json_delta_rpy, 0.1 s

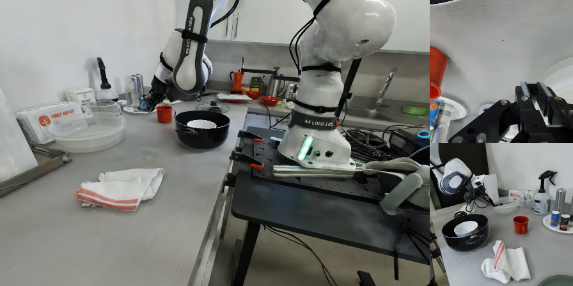R 603 -82 134, 54 -13 -83, 21 98 -2, 16. Camera 176 567 355, 18 -88 -45, -97 -23 7

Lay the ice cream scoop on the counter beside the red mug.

{"arm": {"position": {"x": -0.6, "y": -14.4, "z": -0.6}, "rotation": {"roll": -0.1, "pitch": -0.1, "yaw": -0.4}, "grip": 0.00}}
